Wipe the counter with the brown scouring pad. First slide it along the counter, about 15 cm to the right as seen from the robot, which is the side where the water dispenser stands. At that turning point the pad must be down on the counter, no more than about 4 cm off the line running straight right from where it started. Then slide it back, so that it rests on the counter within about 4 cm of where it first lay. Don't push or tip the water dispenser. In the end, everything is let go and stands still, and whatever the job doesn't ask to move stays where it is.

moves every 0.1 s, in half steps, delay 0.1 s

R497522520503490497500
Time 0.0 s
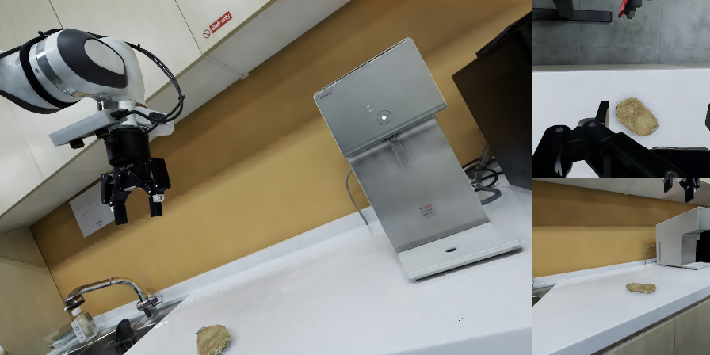C498 R439491371474596492410479538088e424422261

R494544539506480494500
R489566558506472492500
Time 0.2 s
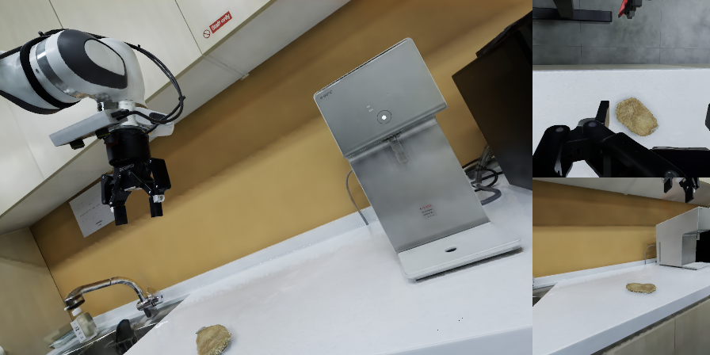C498 R438492372474596492410479537088e424422262

R489580566506468489500
R490582565506466489500
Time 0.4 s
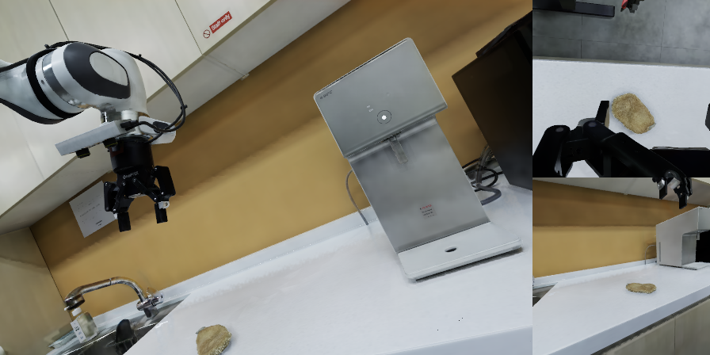C498 R438495374475597492408479533088e425422264

R493582565507466490500
R495580564509464489500
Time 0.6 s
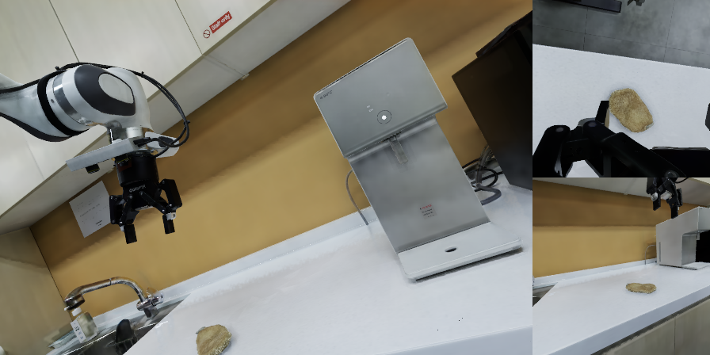C498 R436502380479597491404482523088e426422269

R496576559509466489500
R495578558509466489500
